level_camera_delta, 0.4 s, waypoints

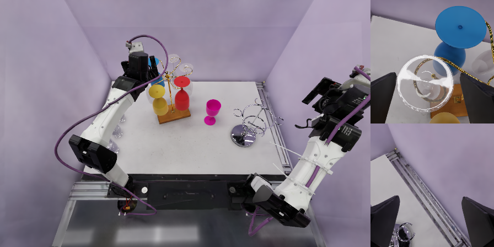R 510 439 361, 58 26 78, 80 1 -60, 85. L -203 510 586, -21 35 91, 97 -5 24, 86. Camera 858, 0 86 51, 100 0 0

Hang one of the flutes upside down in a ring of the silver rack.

R500500500501500501501 L498496499501501500499
